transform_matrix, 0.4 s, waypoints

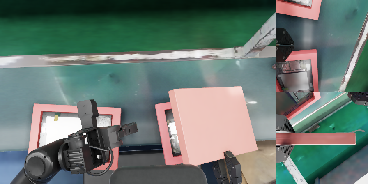R 127 -233 151, 99 14 -1, 9 -56 83, 25. L 225 33 111, 23 -50 -84, 4 -85 52, 2. Camera 161 19 1034, 19 -1 -98, -4 -100 0
right matrix: -0.107 0.086 0.991 0.127 0.821 -0.555 0.137 -0.233 0.562 0.827 -0.011 0.151; gripper: 0.025
left matrix: 0.973 0.037 0.228 0.225 0.149 -0.854 -0.498 0.033 0.176 0.519 -0.836 0.111; gripper: 0.002

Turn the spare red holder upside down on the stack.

right matrix: -0.126 0.039 0.991 0.115 0.954 -0.270 0.132 -0.231 0.273 0.962 -0.003 0.109; gripper: 0.010
left matrix: 0.973 0.036 0.227 0.225 0.149 -0.853 -0.500 0.033 0.176 0.520 -0.836 0.111; gripper: 0.003
